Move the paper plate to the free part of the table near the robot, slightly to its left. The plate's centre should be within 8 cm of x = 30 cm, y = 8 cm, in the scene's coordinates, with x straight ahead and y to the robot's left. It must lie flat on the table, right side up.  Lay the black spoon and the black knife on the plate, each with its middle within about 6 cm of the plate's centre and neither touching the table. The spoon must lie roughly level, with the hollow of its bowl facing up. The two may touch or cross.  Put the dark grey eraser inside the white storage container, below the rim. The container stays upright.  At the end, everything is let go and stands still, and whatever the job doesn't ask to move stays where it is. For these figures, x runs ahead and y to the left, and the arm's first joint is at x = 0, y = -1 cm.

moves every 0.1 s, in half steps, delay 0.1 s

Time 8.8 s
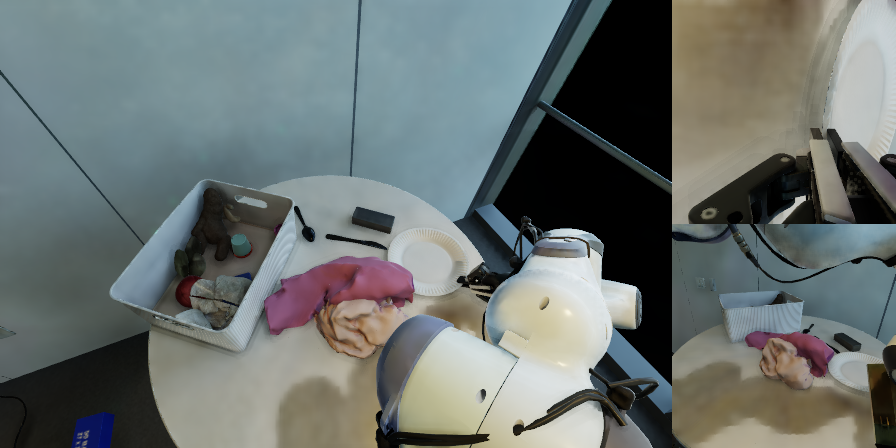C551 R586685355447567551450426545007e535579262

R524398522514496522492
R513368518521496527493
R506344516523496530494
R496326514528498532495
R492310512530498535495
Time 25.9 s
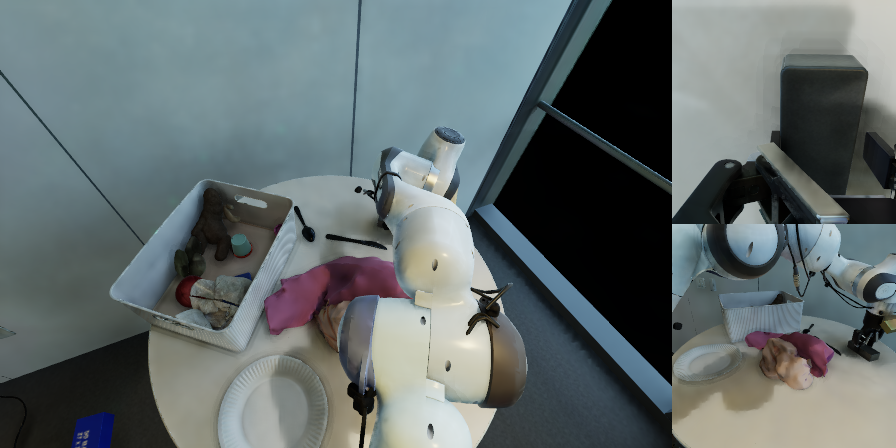C551 R549686404487599509468504405053e528598283

R502506511502498499460
R502506509500500500460
R502506509500500500460
R502506506500500500460
R503506503
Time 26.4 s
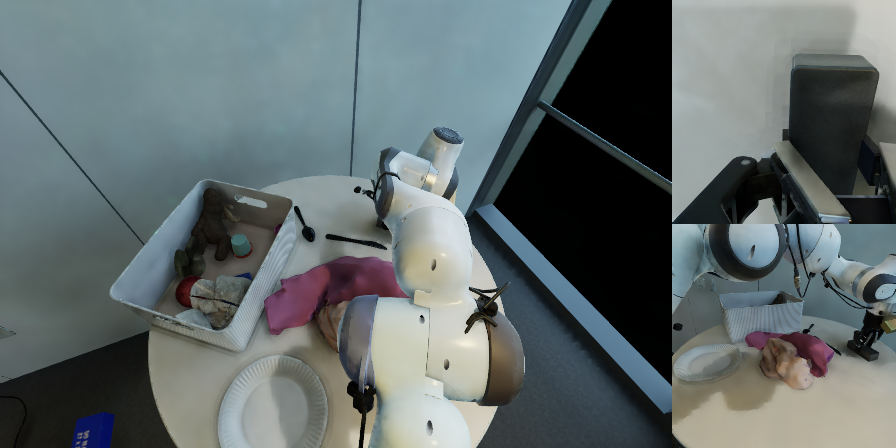C551 R549687406487599510469505405048e528599284

R502504499
R503504497
R502504496
R502504496
R502504496
R502504496
R502504496
R502504496
R502504496
R502504496
R502504496
R499488496497502500490
R498470494497506500490
R478438487499518498490
R459408480499530498490
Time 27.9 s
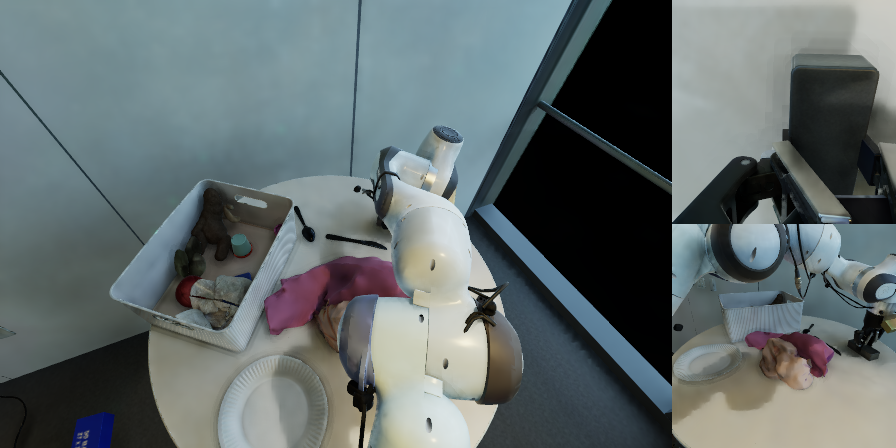C551 R549686407487599511467506406048e527598283

R429382464499544496490
R407366448496554493490
R389370427495560491490
R380380414493562492490
R376392403493562492490
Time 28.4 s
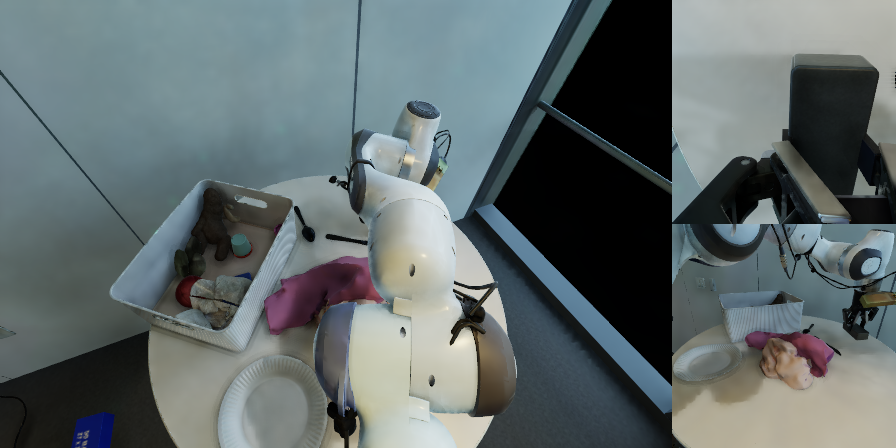C551 R533668407492598516443509418048e520591278

R377402398493562492490
R378412396493560492490
R380420398492560494490
R384426400492558494490
R386430403492558491490
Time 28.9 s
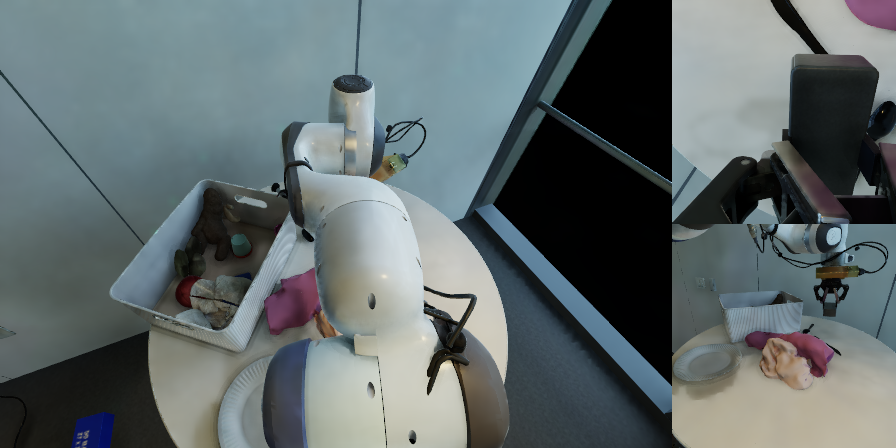C551 R502650396501599515416509447048e509580266

R385436407492558491490
R380438408494560490490
R378444415494560490490
R378448421494560490490
R380458426494558490490
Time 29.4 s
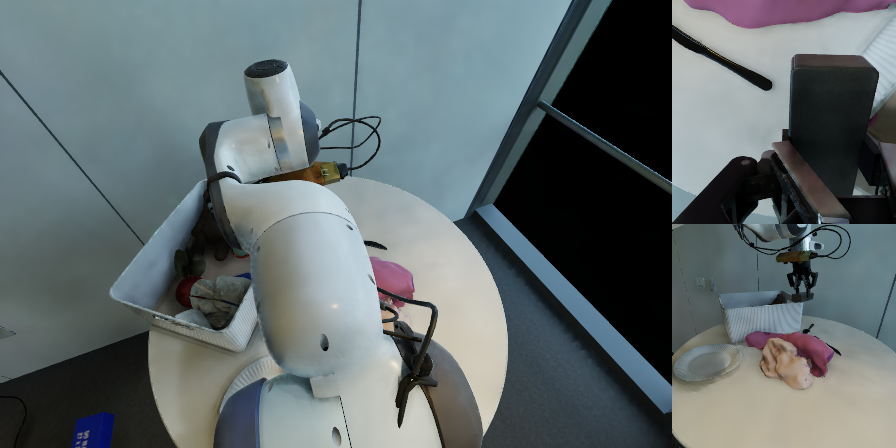C551 R473641382507599509403509478048e501578261

R384468434495558488490
R392486443495558488490
R399500450495558488490
R422518459495552488490
R440532467495546488490
